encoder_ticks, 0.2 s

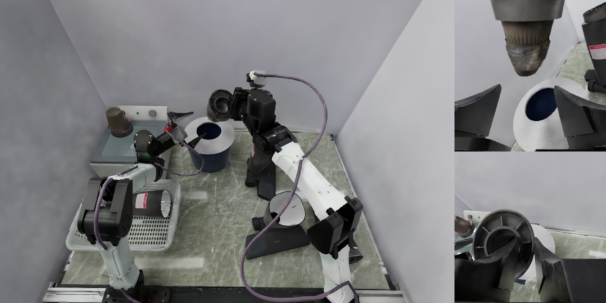R joints 35 123 130 -13 13 16, 539 37 386, 93 37 -9, 33 -91 -26, 24. L joints -1 111 69 65 52 17, 519 165 294, 55 -80 24, -60 -57 -55, 87. Camera -60 33 867, 63 2 -78, 6 -100 2
2447,3450,3533,1903,2201,2232,24,2034,3313,2831,2784,2642,2242,87

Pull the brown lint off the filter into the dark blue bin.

2447,3450,3533,1903,2201,2232,0,2018,3366,2890,2812,2640,2218,87
